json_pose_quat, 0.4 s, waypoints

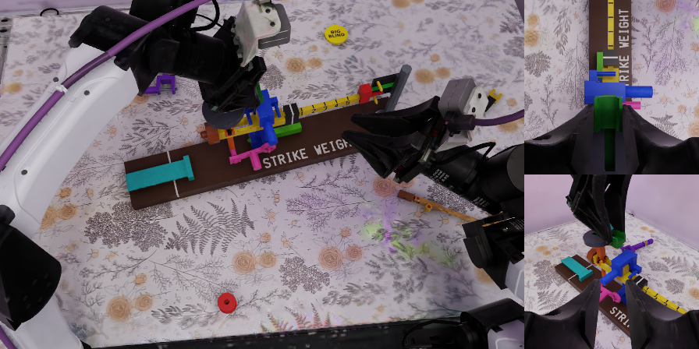R 266 -124 265, 56 81 17, 83 -56 0, 26. L 361 8 226, 17 -75 -64, -98 -19 -3, 24. Camera -47 19 813, 42 -2 -91, -7 -100 -1
{"right": {"position": [0.266, -0.124, 0.265], "rotation": [0.358, -0.571, -0.300, -0.675], "gripper": 0.026}, "left": {"position": [0.361, 0.008, 0.226], "rotation": [0.259, 0.696, -0.579, 0.335], "gripper": 0.024}}

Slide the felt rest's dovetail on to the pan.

{"right": {"position": [0.265, -0.124, 0.265]}, "left": {"position": [0.361, 0.007, 0.216], "rotation": [0.255, 0.703, -0.581, 0.322], "gripper": 0.000}}
